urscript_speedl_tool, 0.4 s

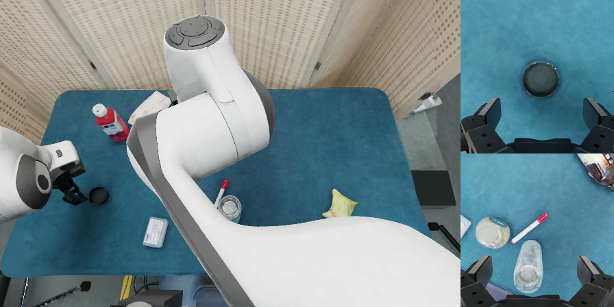R -40 535 238, 0 100 0, 88 0 48, 85. L -457 734 204, 0 100 1, 54 1 -84, 80. Camera 870, 0 92 39, 100 0 0

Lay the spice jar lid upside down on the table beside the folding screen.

speedl(in_tool([0.000, 0.000, 0.000, 0.00, 0.00, 0.00]), a=5) # right
rq_move(1) # right
speedl(in_tool([-0.001, 0.000, 0.000, 0.00, 0.01, 0.01]), a=5) # left
rq_move(16) # left
